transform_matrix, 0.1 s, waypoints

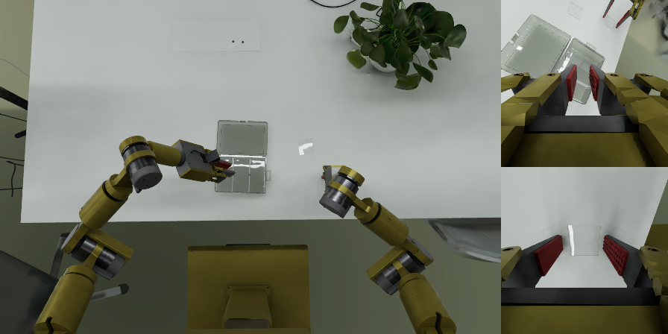R 444 -253 17, 1 0 -100, -100 1 -1, 59. L 490 51 143, -3 -55 -83, -89 -36 28, 19. Camera 323 -14 1356, 14 0 -99, -1 -100 0
right matrix: -0.009 -1.000 0.011 0.444 -1.000 0.009 -0.002 -0.253 0.002 -0.011 -1.000 0.017; gripper: 0.059
left matrix: 0.457 -0.889 -0.032 0.490 -0.749 -0.365 -0.554 0.051 0.481 0.276 -0.832 0.143; gripper: 0.019

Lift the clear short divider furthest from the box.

right matrix: -0.004 -1.000 0.012 0.444 -1.000 0.004 0.006 -0.253 -0.006 -0.012 -1.000 0.018; gripper: 0.061
left matrix: 0.790 -0.612 0.030 0.486 -0.423 -0.580 -0.697 0.021 0.444 0.538 -0.717 0.173; gripper: 0.021
